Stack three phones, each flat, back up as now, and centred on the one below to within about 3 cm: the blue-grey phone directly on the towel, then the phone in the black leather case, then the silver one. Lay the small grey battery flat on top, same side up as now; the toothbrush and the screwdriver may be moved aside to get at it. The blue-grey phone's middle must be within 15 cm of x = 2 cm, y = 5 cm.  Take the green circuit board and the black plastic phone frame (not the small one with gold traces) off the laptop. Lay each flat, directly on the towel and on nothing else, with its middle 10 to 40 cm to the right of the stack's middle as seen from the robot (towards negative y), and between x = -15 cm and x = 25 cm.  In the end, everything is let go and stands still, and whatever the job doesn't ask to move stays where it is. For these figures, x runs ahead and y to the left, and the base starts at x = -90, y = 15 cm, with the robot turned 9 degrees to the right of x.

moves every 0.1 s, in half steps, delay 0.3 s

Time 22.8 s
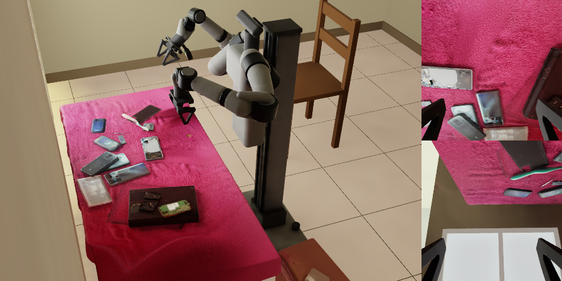C535 R451773793433571476533499406089e541779820 L482771673500600500533500405089e553726621

B518499500
B519499500
B519499500
B519499500
B519499500
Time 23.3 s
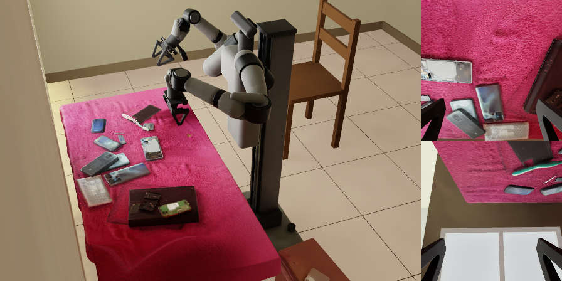C535 R446773791433571476533499406089e535779818 L476771671500600500533500405089e547726619

B519499500
B519499500
B519499500
B519499500
B519499500
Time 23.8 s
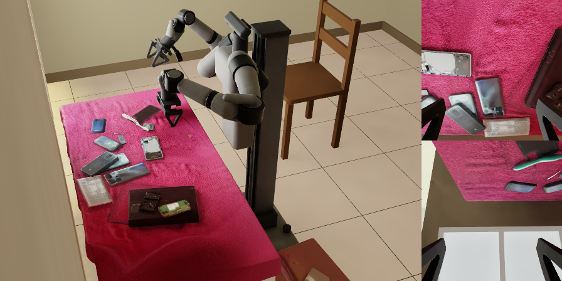C535 R440773789433571476533499406089e530779816 L471771669500600500533500405089e541726617

B519499500
B519499500
B519498500
B519498499
B519498500
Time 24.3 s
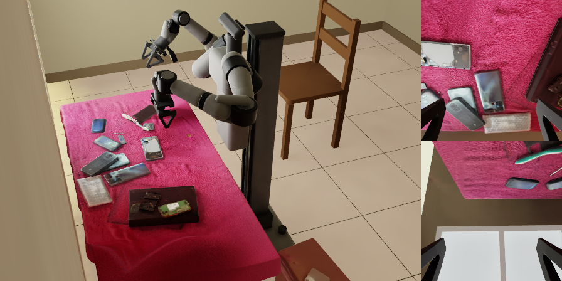C535 R434773787433571476533499406089e524779814 L465771667500600500533500405089e535726615

B519499500
B519499500
B519499500
B519499500
B514499500
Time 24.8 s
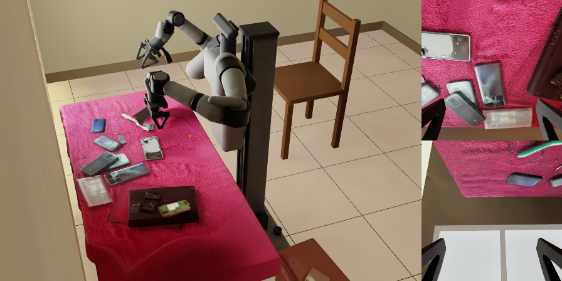C535 R428773785433571476533499406089e518779812 L459771665500600500533500405089e530726614

B509499500
hold
hold
hold
hold
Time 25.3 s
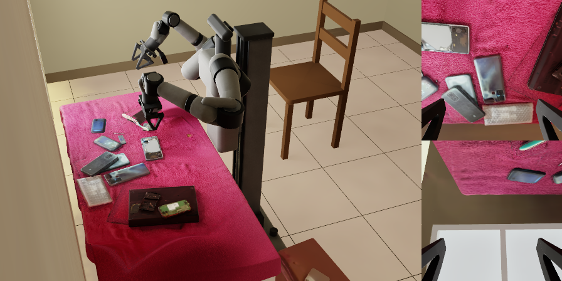C535 R424773783433571476533499406089e514779811 L454771664500600500533500405089e525726612

L491512497500498500500
L480524495500496500500
L460552486500492500500
L447574483500490500500e465526504
L435594479501488498500e454534509
L424592480502488501500
L421586483503488503500
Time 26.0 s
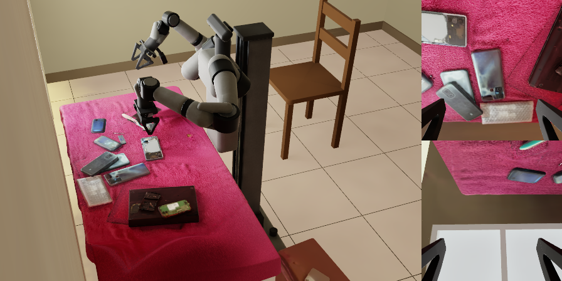C535 R423773783433571476533499406089e513779811 L450775662499600499535499406089e522730612

L433594487504490501500
L450582493502492501500e460526518
L463572497e467508516
L477558498
L485554499
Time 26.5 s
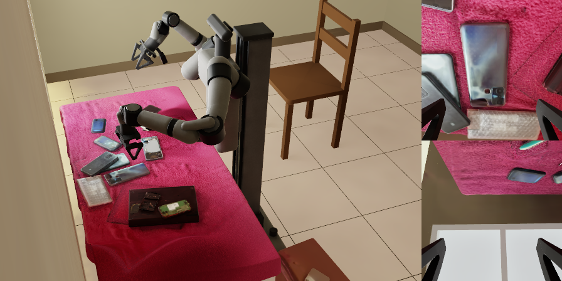C535 R423773783433571476533499406089e513779811 L432802655500600499546499411089e510744615

L499550504
L503542503
L501520503e495492502
L501506503e495484502
L496496499
